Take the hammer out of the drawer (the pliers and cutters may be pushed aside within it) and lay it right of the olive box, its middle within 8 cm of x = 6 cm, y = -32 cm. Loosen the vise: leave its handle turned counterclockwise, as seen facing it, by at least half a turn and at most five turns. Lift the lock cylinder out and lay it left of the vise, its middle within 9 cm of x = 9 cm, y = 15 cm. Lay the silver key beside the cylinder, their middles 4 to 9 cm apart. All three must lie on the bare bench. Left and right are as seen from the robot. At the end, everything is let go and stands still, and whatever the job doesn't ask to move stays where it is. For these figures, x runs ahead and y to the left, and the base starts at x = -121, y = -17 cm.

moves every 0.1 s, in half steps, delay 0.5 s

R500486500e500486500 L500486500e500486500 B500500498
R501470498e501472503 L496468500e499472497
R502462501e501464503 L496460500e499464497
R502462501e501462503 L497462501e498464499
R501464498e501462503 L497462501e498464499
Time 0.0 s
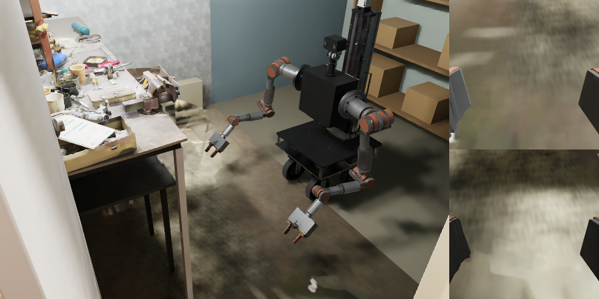C533 R470890832437567462449500586072e581843903 L585891633437568462449500586072e700843695 E500502

R501464498e501464503 L497462498e499464497
R501462498e501464503 L496462500e499464497
R502462501e501464503 L497462501e498464499
R502462501e502464501 L497462501e500464500
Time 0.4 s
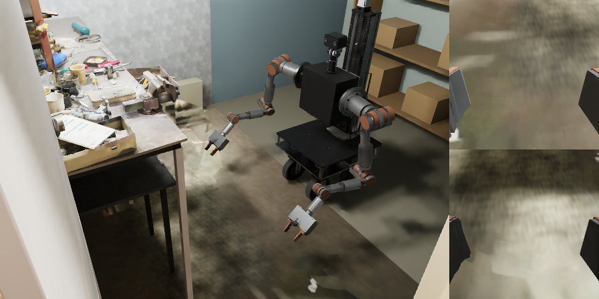C533 R470885832436567462449500586072e581839903 L585886633437568462449500586072e701839696 E500502

R500464500e502464501 L497462501e499464497
R500464500e501462503 L497462501e499462497
R502464501e501462503 L498462499e498462499
R502462501e501464503 L498462499e498464499
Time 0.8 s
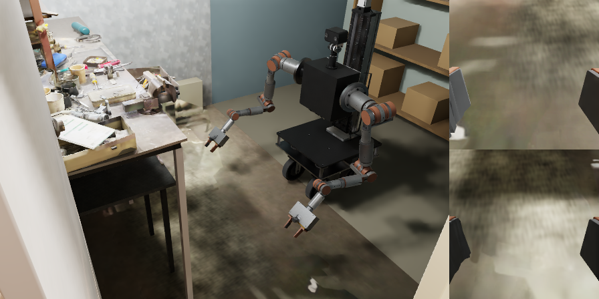C533 R470877832436567462449500586072e581831903 L585878633437568462449500586072e701831696 E500502

R501462498e501464503 L496462500e499464497
R501464498e501464503 L496462500e499464497
R502464501e501464503 L497460501e498464499
R502462501e501464503 L497460501e500464500
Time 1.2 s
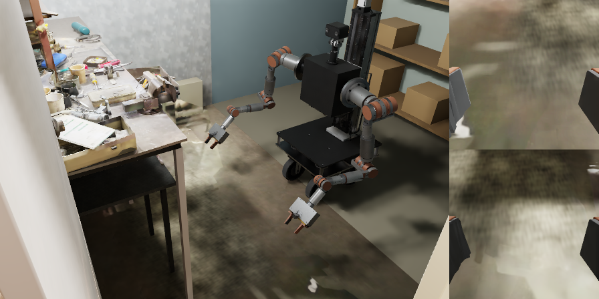C533 R470870832437567462449500586072e581824903 L585871633437568462449500586072e701824696 E500502

R501462498e502464501 L497462501e499464497
R501462498e502464501 L498462499e499464497
R502464501e501464503 L498462499e498464499
R502464501e501462503 L496462500e498462499
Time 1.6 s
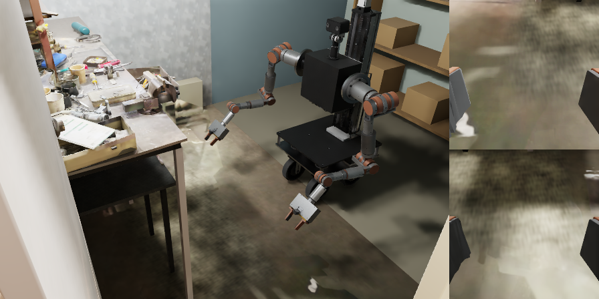C533 R470864832436567462449500586072e581818903 L585865633437568462449500586072e701817696 E500502

R500464500e501462503 L496462500e498462499
R500462500e501464503 L497462501e499464497
R503462499e501464503 L497462501e499464497
R503464499e501464503 L497462501e498464499
